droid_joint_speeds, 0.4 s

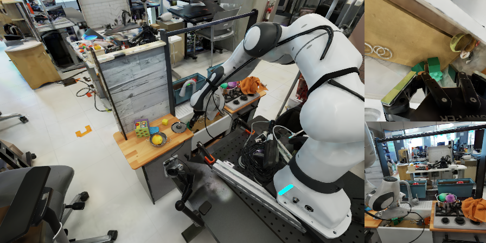R joints -25 71 18 -97 -1 172 -48, 620 -29 -34, 16 25 -96, -49 86 14, 47. Camera -15 472 781, 60 -40 -70, -56 -83 -1

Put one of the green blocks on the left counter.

[0.01, 0.13, 0.01, 0.22, -0.11, -0.22, -0.18, 0.57]
